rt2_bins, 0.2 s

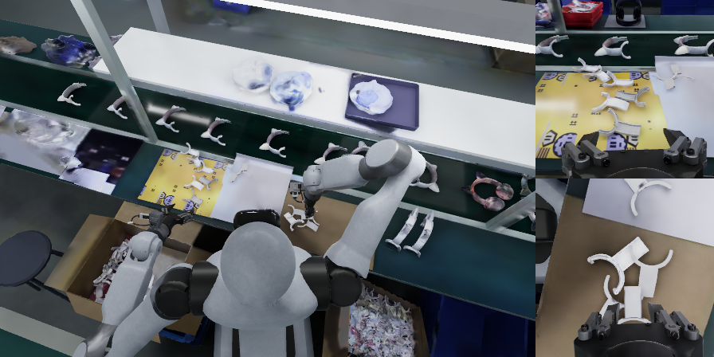R 382 -218 57, 0 0 -100, 100 -6 0, 41. L 413 315 119, 78 -25 -58, -29 -96 2, 90. Camera -168 -9 1271, 52 -3 -85, -5 -100 0

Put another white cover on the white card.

0 128 127 127 128 128 128 137 128 128 128 128 128 128 0
